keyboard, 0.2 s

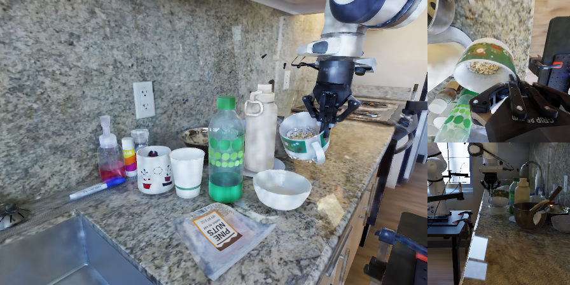R 268 166 566, -4 100 -5, 72 0 -69, 6. Camera 330, 0 32 95, 100 0 0

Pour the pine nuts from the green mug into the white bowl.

> a10 r7 s19 i6 e1 l6 x6
